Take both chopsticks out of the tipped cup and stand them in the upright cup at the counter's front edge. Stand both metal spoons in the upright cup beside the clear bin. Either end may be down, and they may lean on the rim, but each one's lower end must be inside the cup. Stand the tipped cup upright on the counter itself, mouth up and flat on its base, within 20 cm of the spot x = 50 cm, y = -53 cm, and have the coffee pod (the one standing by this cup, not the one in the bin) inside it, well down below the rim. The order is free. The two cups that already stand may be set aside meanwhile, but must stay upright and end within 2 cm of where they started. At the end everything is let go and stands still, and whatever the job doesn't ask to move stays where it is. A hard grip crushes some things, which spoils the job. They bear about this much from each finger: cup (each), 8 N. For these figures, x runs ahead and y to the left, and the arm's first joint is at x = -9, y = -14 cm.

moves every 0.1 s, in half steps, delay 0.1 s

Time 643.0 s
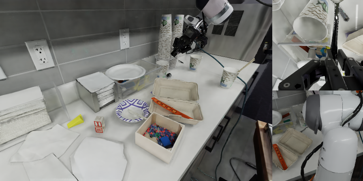C533 R557562448438578490542522412017e640469350

R418418553473536542490
R418420553474538540490
R421430552476538541490
R421438550476538541490
R429450544479534536490
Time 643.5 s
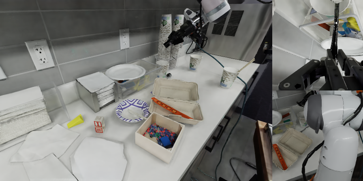C533 R544549455420560497514514402017e640471352

R441460537481528530490
R451466532484524527490
R458468530487520523490
R468474526491514518490
R471476523491512516490
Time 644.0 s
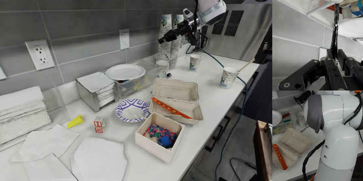C533 R537545459413549506497506400017e640472353

R471476523491512516490
R467474522491514518490
R467474522491512518490
R472478519494510515490
R479480517495506511490
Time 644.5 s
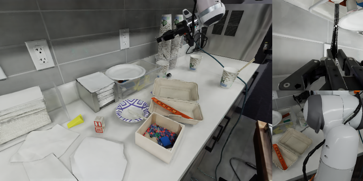C533 R534543460411544510490502401017e639472354

R483482516497504510490
R483482514497504510490
R483482514497504510490
R483482514497502510490
R486486513498502508490
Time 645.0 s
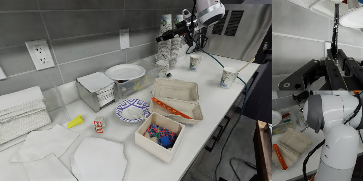C533 R533543460410543511488501401017e639472354

R490490512
R493494509
R496496505
hold
hold
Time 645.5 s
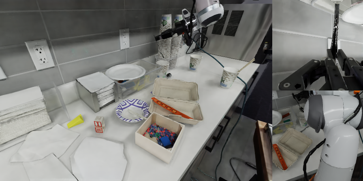C533 R532541462409540512487500401017e639473355

hold
R499500496
R499500496
R501500496
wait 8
R502514499
R502528499
R504550499498500499490
R504568499
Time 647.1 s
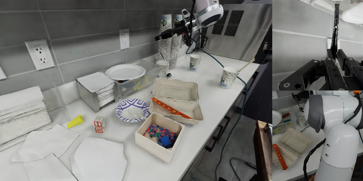C533 R532542462409540511488499401017e639474356

R504582501498502499490
R503590505
R502592507
R500586508
R500568508506502500490
